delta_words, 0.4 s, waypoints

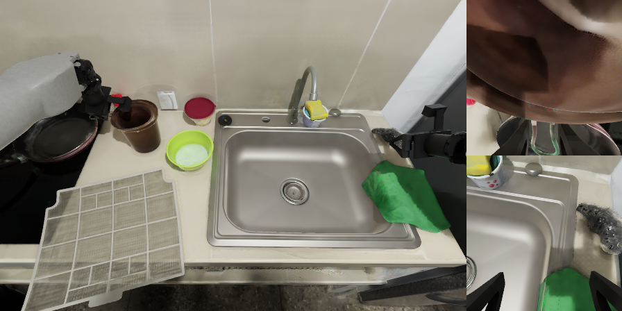R 523 535 439, -11 70 71, 99 0 16, 74. L -430 563 567, -14 97 21, -8 20 -98, 25. Base. Head 0 54. Camera 712, 1 81 58, 100 -1 0

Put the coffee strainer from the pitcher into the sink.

R right 0 tipaway 0 open 1 L right 14 up 159 tipaway 1 tipright 1 close 6 B500500500
